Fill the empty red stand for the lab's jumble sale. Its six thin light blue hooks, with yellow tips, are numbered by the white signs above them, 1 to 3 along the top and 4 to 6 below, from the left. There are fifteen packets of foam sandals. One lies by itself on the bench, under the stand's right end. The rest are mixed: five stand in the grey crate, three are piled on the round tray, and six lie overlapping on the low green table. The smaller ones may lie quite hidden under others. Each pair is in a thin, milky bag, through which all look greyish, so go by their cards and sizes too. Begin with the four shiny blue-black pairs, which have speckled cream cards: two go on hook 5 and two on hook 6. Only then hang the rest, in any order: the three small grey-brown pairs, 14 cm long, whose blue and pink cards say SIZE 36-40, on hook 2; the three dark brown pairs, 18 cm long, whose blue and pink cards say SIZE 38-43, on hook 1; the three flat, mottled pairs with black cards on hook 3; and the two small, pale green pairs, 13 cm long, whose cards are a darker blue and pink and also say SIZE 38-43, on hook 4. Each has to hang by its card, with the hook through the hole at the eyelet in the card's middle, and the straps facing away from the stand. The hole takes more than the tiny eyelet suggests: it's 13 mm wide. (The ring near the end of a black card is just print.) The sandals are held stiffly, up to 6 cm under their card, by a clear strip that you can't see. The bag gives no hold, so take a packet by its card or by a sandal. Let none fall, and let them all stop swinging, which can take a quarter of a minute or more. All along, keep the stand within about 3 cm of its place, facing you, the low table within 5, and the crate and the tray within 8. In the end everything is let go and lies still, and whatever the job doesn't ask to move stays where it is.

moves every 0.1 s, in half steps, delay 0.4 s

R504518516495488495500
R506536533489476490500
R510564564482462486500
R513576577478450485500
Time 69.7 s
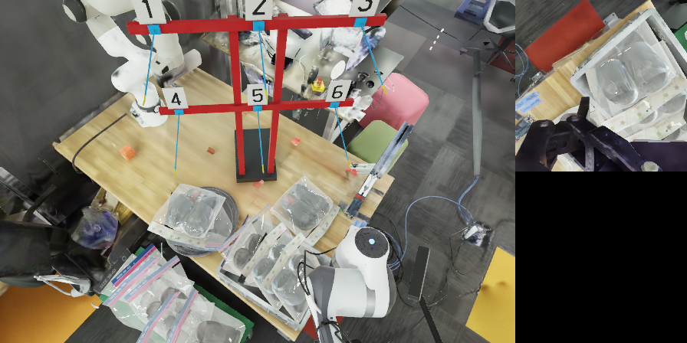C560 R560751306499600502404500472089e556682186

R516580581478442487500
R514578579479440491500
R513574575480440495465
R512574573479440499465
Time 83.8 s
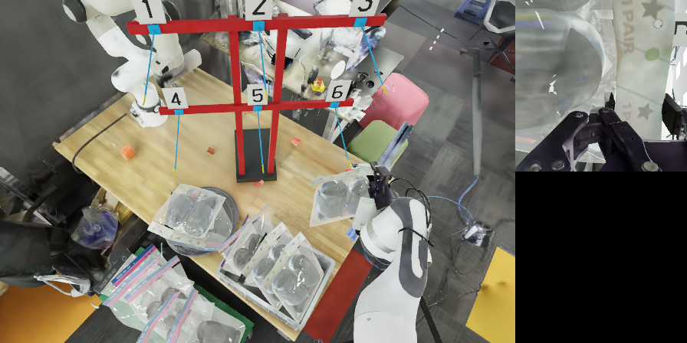C560 R596727386489523597496403523048e552680228

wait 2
R500500510
R497500519
R499502527
R499504527
R500502525
R500504523
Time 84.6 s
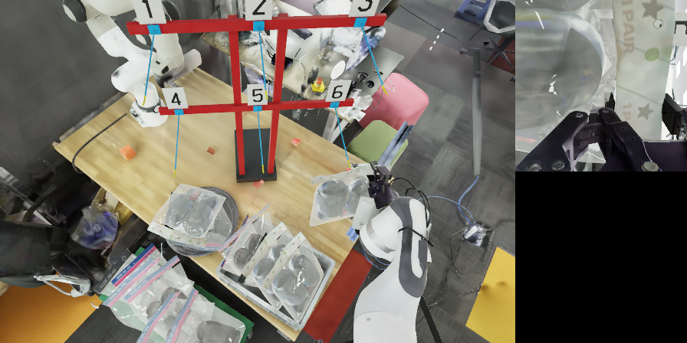C560 R595726388489523597496403523048e552680229

R500506523
R500508523
R500504515
R500502506
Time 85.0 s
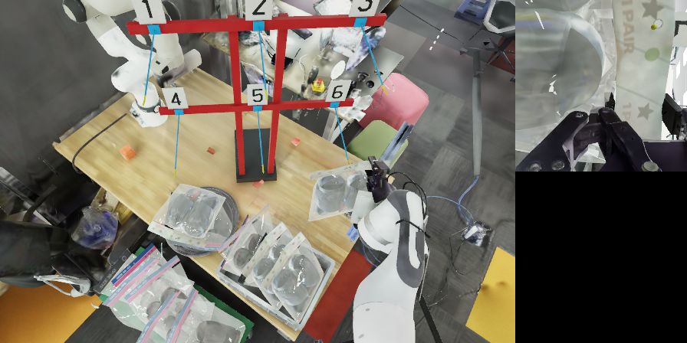C560 R595727393489523597496403523048e554681233

R502498500
hold
R500498515504500501490
R497498530506500500490
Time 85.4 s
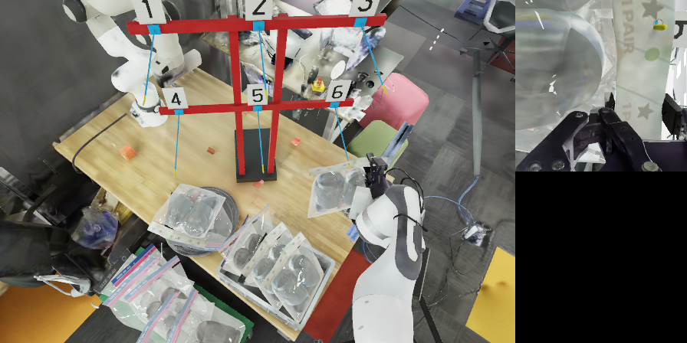C560 R595728396489523597496403523048e554682236

R498500556513500501490
R497502569515500502490
R500498572517502502490
R500498566516502500490
R498494550512500499490
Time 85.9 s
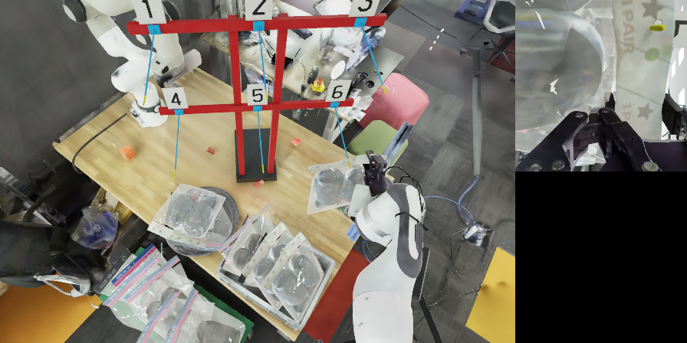C560 R594728401489519598496402519048e556684240

R499498537508500500490
R501498518
R500498506
hold
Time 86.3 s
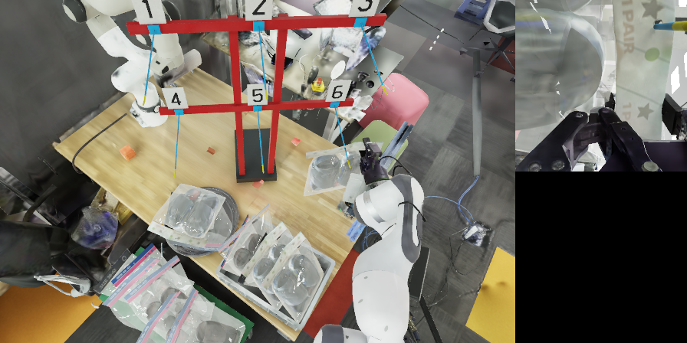C560 R593728414489508599497400508048e558688250

hold
hold
hold
R500500500502500500514
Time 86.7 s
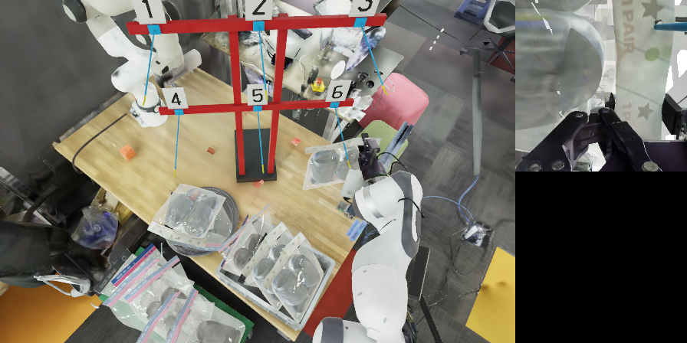C560 R593728416490507599497400506048e559690252

R500500500500500500510
R500500500500500502510
hold
R500506500
R498506500
hold
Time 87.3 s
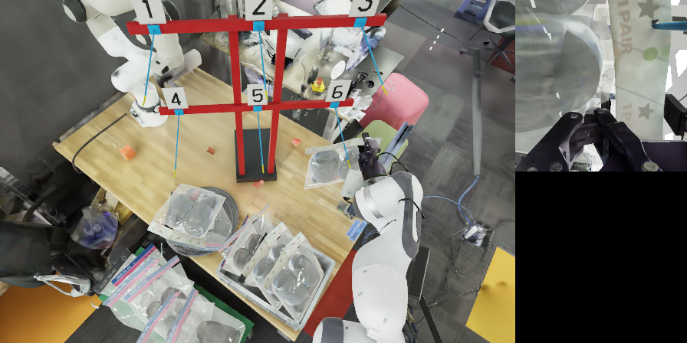C560 R593727416490506599498400506057e559690252

hold
hold
hold
hold
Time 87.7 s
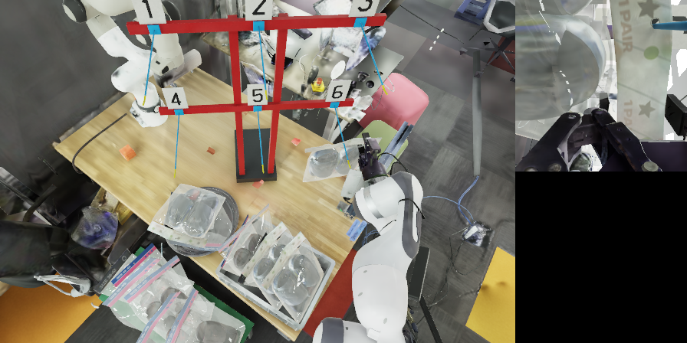C560 R593728416490506599498400506057e559690252

R502500475
R503500448
R508496399
R510494374
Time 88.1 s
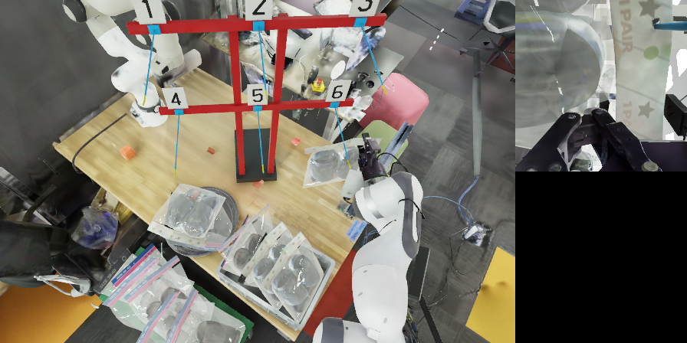C560 R593728416490506599498400506057e559689250

R505504354500498498500
R496518353497494497500
R474546362490488492500
R460564374483484488500
